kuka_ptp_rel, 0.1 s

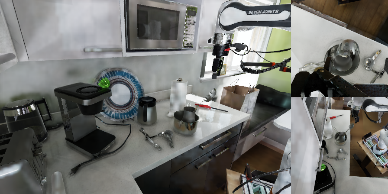R joints -14 -22 -24 -104 -9 84 -27, 305 -310 390, -1 0 -100, 18 98 0, 88. Camera 324 530 562, 40 -84 -36, -90 -43 1

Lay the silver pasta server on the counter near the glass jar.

PTP_REL {A1 -0.25, A2 0.32, A3 -0.02, A4 -1.45, A5 0.06, A6 1.72, A7 0.17}
